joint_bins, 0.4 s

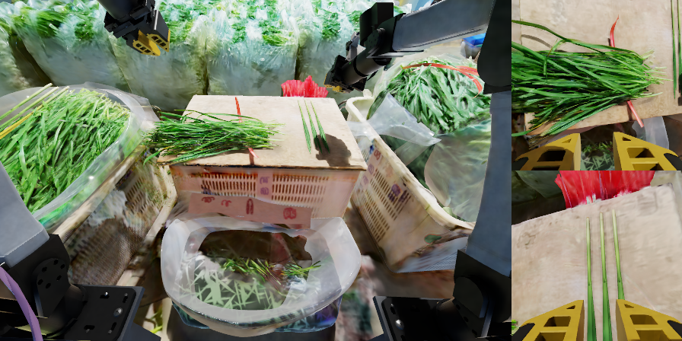R joints 6 123 100 -19 -10 20, 583 -215 147, 71 25 -66, -2 -93 -37, 17. L joints -4 107 119 -73 17 -11, 432 224 282, 43 -32 -84, -3 -94 34, 17. Camera -73 -1 404, 72 2 -69, 4 -100 0

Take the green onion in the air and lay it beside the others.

128 128 127 128 128 128 47 128 128 128 128 128 128 48
